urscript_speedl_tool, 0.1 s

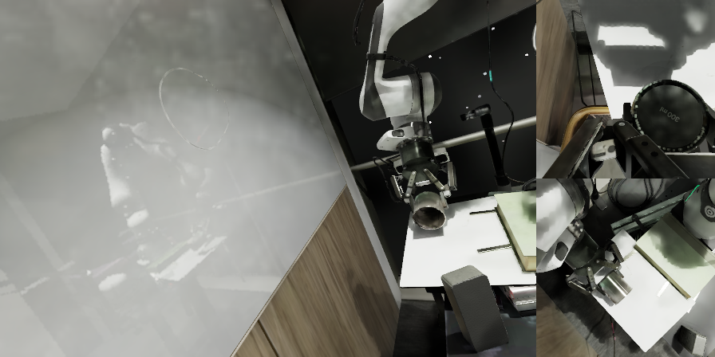R 261 339 592, -38 72 -58, 84 -1 -55, 61. Camera 445, -9 18 98, 90 43 0

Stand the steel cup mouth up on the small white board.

speedl(in_tool([0.031, 0.001, 0.025, 0.00, 0.00, 0.00]), a=5)
rq_move(193)
